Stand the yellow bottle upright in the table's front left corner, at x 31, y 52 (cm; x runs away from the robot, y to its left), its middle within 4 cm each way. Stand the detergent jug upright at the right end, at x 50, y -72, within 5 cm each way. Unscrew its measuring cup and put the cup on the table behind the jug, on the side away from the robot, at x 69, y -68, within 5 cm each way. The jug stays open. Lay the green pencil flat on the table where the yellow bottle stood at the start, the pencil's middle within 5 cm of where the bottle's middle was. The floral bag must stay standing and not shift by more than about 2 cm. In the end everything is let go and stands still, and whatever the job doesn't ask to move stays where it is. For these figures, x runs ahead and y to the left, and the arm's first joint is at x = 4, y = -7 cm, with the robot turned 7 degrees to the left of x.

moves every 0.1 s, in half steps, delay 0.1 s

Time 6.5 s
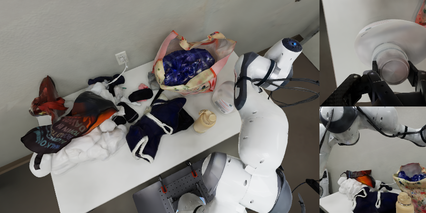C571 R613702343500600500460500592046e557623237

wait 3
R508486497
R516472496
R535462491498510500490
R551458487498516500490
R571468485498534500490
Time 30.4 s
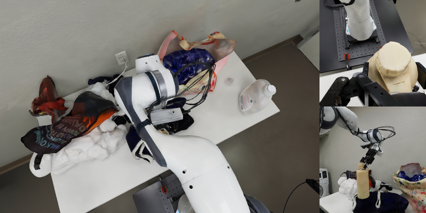C571 R501674268514573433402500479071e538610211

R352472420506508499490
R348478426508508501490
R345484433506508501490
R343488437504508502490
R341490439504510500490
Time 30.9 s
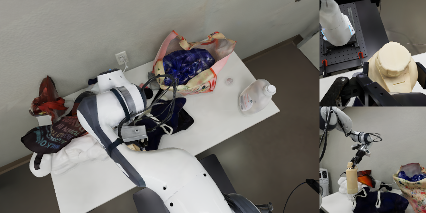C571 R472673254513573433402500481071e533611209

R342494441504508500490
R339496439504508502490
R341498437502508502490
R341500433502508502490
R343502431502508502490
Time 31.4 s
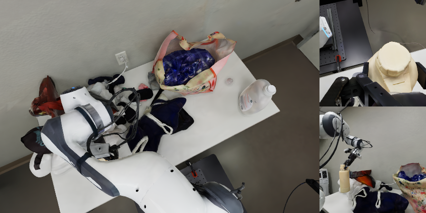C571 R443679242512574433401501483071e524614214

R343506431502506502490
R342506429500506504490
R340506427500506504490
R340504427500508504490
R338502427500508504490
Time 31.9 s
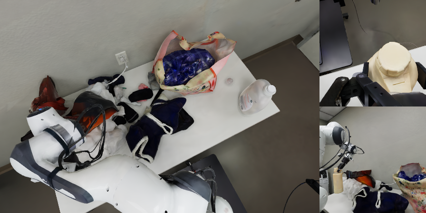C571 R415688228512574434401502485071e511621219

R340502429498508504490
R343504431498506504490
R366512443498506504490
R389520453500506504490
R420528468502506504490
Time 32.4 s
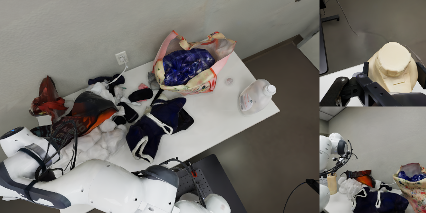C571 R390698214511574433401502486071e495632221

R443528475502506504490
R466530481503506506490
R480534484503504506490
R491524487503504506490
R499518486503502506490
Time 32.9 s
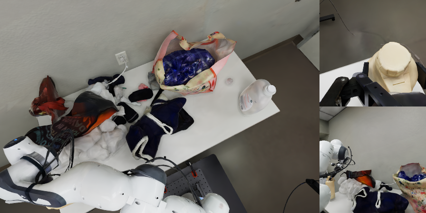C571 R382713209510573433401503488071e488640222

R501500488503500508490
R501496492505500508490
R503500492505500508490
R503504492505500508490
R503504492505500508490
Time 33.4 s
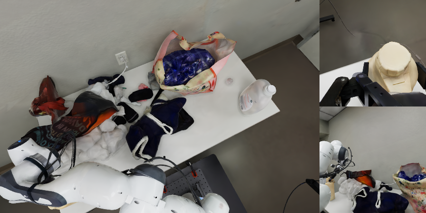C571 R382716208511573432401504488071e488641222

R503504492505500508490
R501504494505500508490
R501504494505500508490
R501504494505500508490
R501504494505500508490
R501504494505500508490
R501504494505500508490
R502504496505500508490
R502504496505500508490
R502504496505500508490
R502504496505500508490
R502504496505500508490
R502502496505500508490
R502500496505500508490
R502500496505500508519
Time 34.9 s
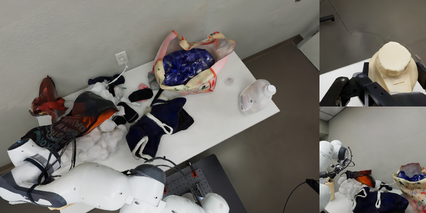C571 R382716207511573432401503488071e488640222

R502500496505500508519
R502500496505500508519
R502494496503500508512
R504484498503500506500
R506478499
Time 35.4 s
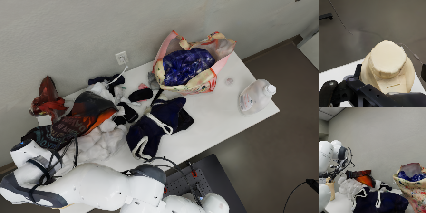C571 R381719207509573433401502488089e488640222

R508478501
R506484501
R504492504
hold
R500506502
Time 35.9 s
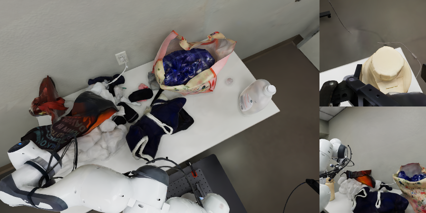C571 R382715207508575434401500488089e490637221

R500506500
R495490513
R493472527
R489444551
R489420571
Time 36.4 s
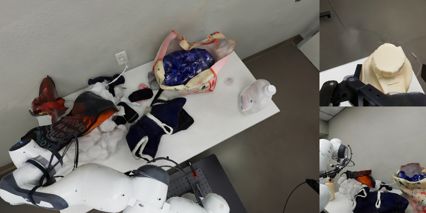C571 R382715209507575434401500489089e491637222

R492408585500502498500
R493408593500506496500
R506420604499516494500
R519430613501526492500
R540440623503540492492
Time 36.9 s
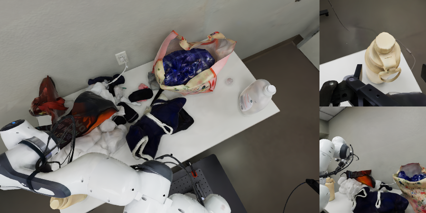C571 R383698225503576435400498493089e493637226

R561440627503548492492
R575434625503556492490
R582434623505560493500
R584444618505564493493
R584454616505566493500
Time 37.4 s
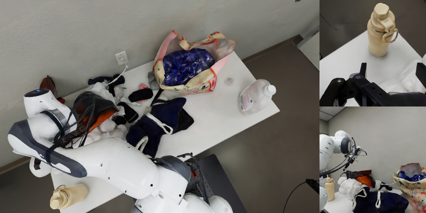C571 R394688252486578440403500523077e504630228

R580470615505570493492
R576484615504572496495
R574498617504574496490
R572508618503574494494
R568520620501576494488
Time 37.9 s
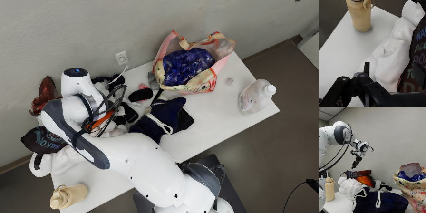C571 R409684279465583456421500562066e517620224

R564528620501578494493
R560538623502580496488
R560544625502582496495
R558546625502582496490
R559546627502582496495
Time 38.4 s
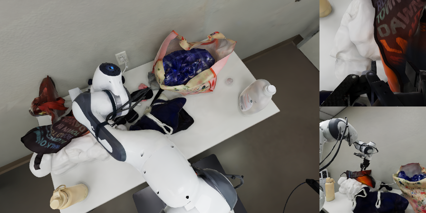C571 R422693306453586481460498591050e523617222

R559548629502582496488
R559550631501580494493
R555560629501576494488
R547570630502570496494
R538584625502564496491
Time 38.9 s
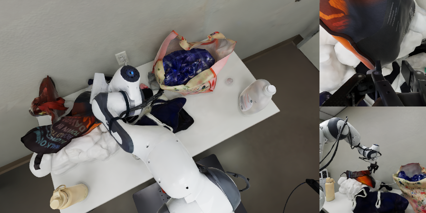C571 R436703330453588508508495600034e524618224

R534592621502558496500
R525598612502550498500
R518598607502544498500
R512598601502538500500
R508600602502534500500
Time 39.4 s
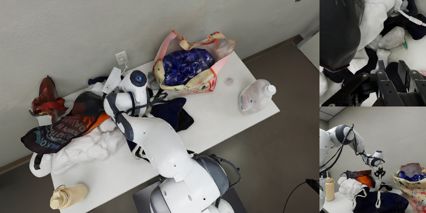C571 R447721349460589524540493591028e520624233

R502606598502528502500
R499612597502526504500
R497616593503522506500
R497616591503520506500
R494598581503516506500
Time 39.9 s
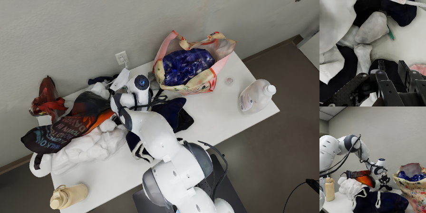C571 R452741361465589531553491584028e514635243

R487580572503512506500
R479546554501508508500
R474520541501506508500
R471502531501504508500
R470494525501502506500
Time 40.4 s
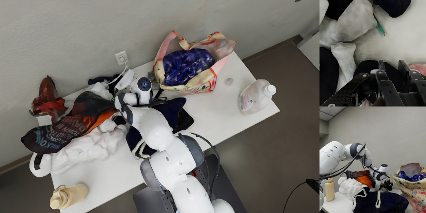C571 R455754368467588533558491581028e511645250

R472496521501502506500
R474500519501502506500
R477502516
R485502512
R491500509
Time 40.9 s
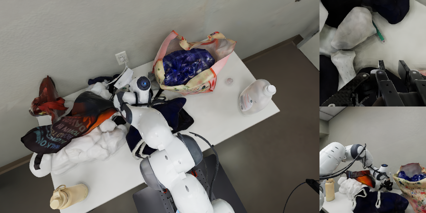C571 R452754370466587534559492580028e511647251

R496498504
R498496500
R502496496
R501498494
R503498494
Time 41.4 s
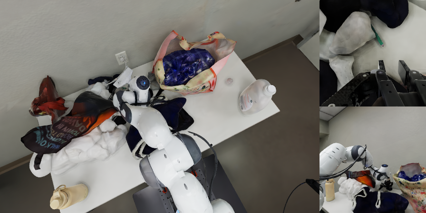C571 R451754372465587535559492580028e510648252

R504498496
R504498496
R504498496
R504498498
R504496498
R495512507498486496500
R485526515497470494500
R471548533497450490492
R461570552499434488492
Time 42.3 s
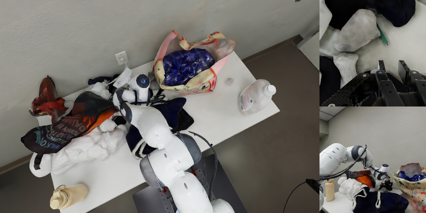C571 R450755370464589529553494585027e510650253

R456578561501434490491
R454580567503440492500
R457566558506456495500
R459548548506470497500
R462534538506482499500
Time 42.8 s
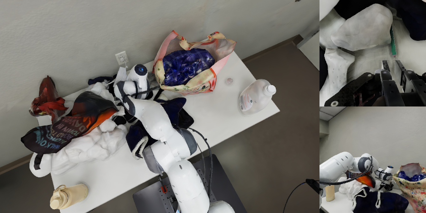C571 R444765376462592513522495597017e511668262

R463522530506488501500
R466516525506492501500
R472516521506494501500
R479518516506496499500
R485520514506498499500
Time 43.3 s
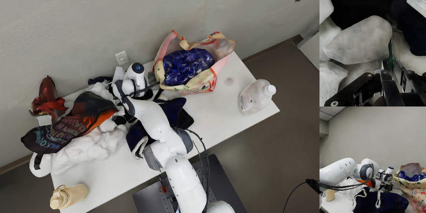C571 R439767379461591511517495598017e510679264

R491518509
R493516509
R493512509
R493510509
R493510509
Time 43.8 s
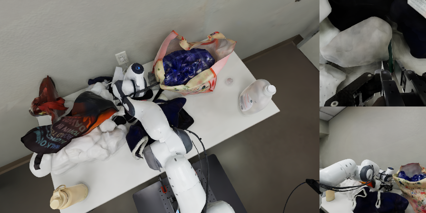C571 R438768379460591512516494599017e510682264

R493512509
R495512507
R497510506
R498508504
R500508502
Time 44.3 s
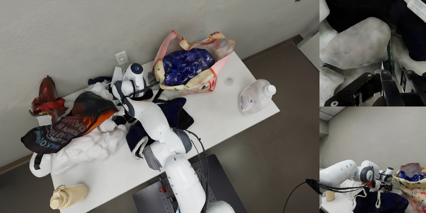C571 R437769380461591513515493599017e509684264

R502510500
R502508500
R502508500
R502508500
R502508500
R502508498
R502508498
R504508498
R504504498
R504502498
R504502498500500498493
R504502498500500498493
R504502498500500498494
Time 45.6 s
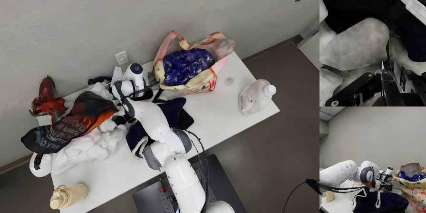C571 R437769380461591513516492598012e509684264

R504500500
hold
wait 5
R504500500500500500491
R504500500500500500491
R504500500500500500494
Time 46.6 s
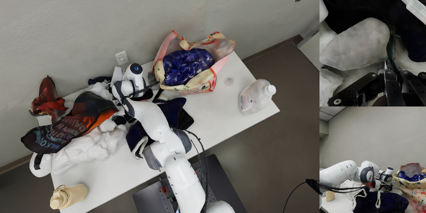C571 R437769380461591513516492598007e509684264

R504500500500500500495
R504500500500500500495
R502500500500500500495
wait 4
R518496500
R534492501
R546480500498502500495
R552468495
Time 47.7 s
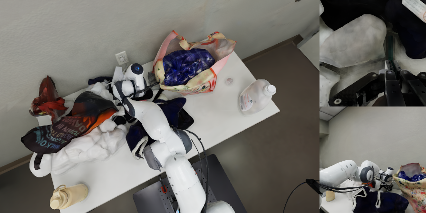C571 R439769381462591515517492598006e510683264

R500500500500500500495
R500500500
R486500499
R486500497
R486500497
R486482497
R486466497
R487446495
R489428493500500502495
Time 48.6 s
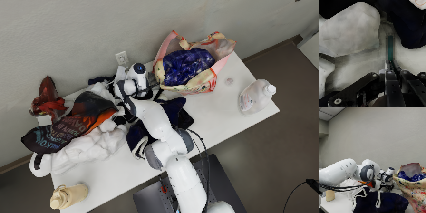C571 R442769382462591515519491598006e511680264

R500404478500504502495
R508388463498508502495
R517378444498512502495
R523372429496516504495
R522360417496518504495
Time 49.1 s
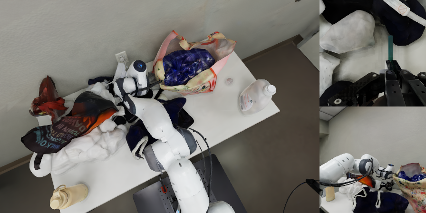C571 R445757381463591518522490597006e512667261

R521350408495518507495
R514338400497518508495
R510330395497518508495
R517340384499516508495
R524352373499514508495
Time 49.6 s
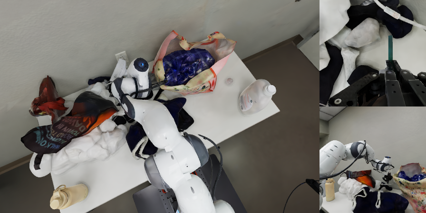C571 R450734370464591522533491594006e516642249

R542380357501508508495
R557402344501504508495
R568422337501500508495
R574430332501496510495
R583440341503492508495
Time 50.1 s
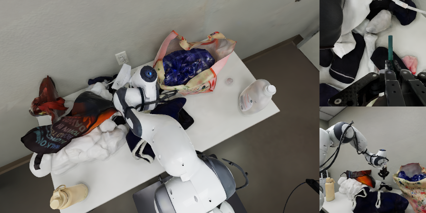C571 R461717349463590524539492592006e525621230

R590444351503488508495
R600454372505486508495
R608462389505484508495
R618474414505482506495
R624484430504480504495
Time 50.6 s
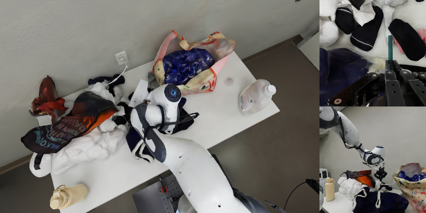C571 R482714326461590521535493593006e539610209

R629492445502478504495
R632498457502476504495
R633500467502476504495
R634500473502476504495
R632500477502474504495
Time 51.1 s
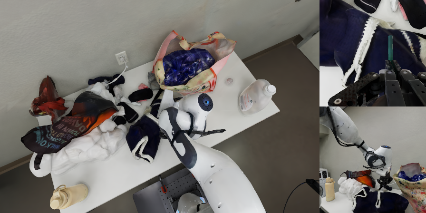C571 R513720317461591518526492596006e548608200

R635500479502474504495
R633504483502474502495
R635508485502474502495
R626520490502474500495
R620536494502476498495
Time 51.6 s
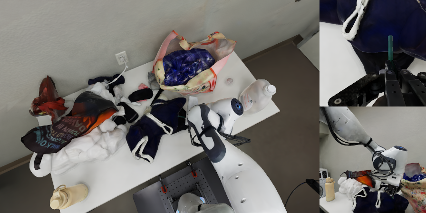C571 R541726311459590513516493598006e553608200

R606552500502478498495
R593564505500480498495
R576574513500482500495
R564580520500484500495
R553590527502486500495
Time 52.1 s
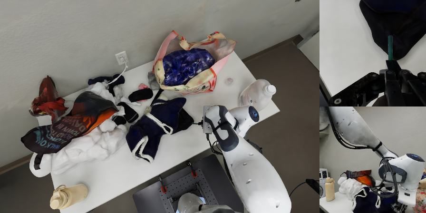C571 R561740304459591509508493599006e553610208

R547600532502488500495
R540604536504490498495
R534606539504492498495
R522586542506492497495
R512568545506492499495
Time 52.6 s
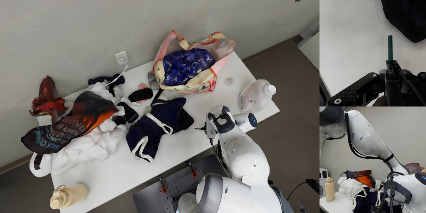C571 R569760300459591507505495600006e551615225

R507542550506492499495
R503526552508494501495
R501512554508494501495
R499506552510494501495
R499500550510494501495
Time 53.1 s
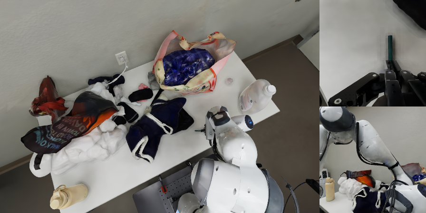C571 R571769300460591505504496600006e549620234

R497496551508494501495
R497492549508494501495
R495492549508494501495
R495492549508494501495
R495492549508494501495
R496494543506496501495
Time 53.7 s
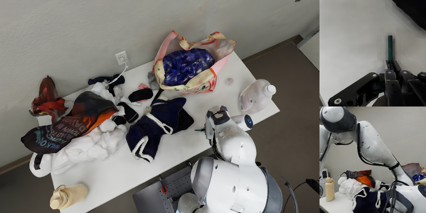C571 R571769302460591506503495600006e549621235

R499498528
R499500512
hold
R498498498
R496496496
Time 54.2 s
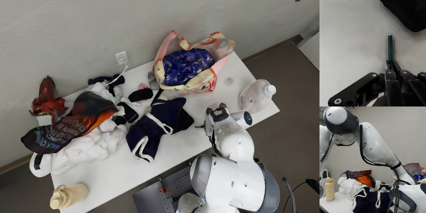C571 R571769306460591508502492600006e549622237

R496494496
R496494498
R496494498
R498494498
R498496498
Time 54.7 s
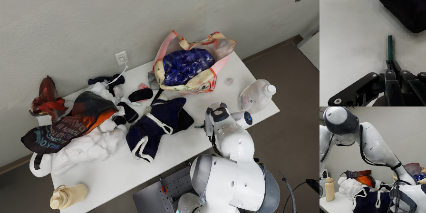C571 R571769306459591507502493600006e549622237

R498496498
R500496498
R500496498502500500518
R500496498502500500518
R500496498502500500517
R500496498500500500506
R500498496
